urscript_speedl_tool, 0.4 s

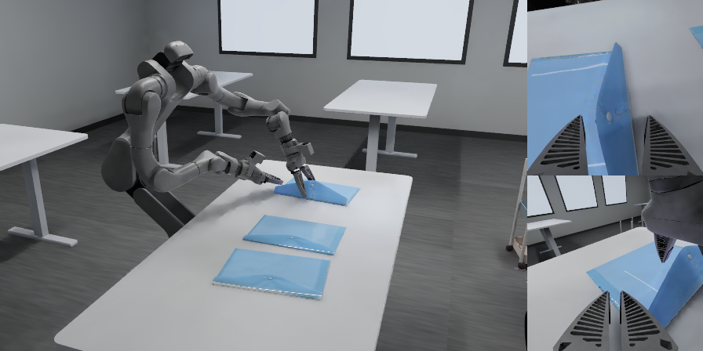R 71 799 2113, 76 44 48, 49 11 -87, 18. L 205 803 2010, 42 88 -20, -50 5 -86, 102. Camera 838, 0 34 94, 100 0 0

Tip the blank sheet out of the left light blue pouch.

speedl(in_tool([-0.004, -0.055, -0.063, 0.00, 0.15, 0.62]), a=5) # right
rq_move(216) # right
speedl(in_tool([0.027, -0.004, -0.031, -0.52, -0.27, -0.28]), a=5) # left
rq_move(34) # left
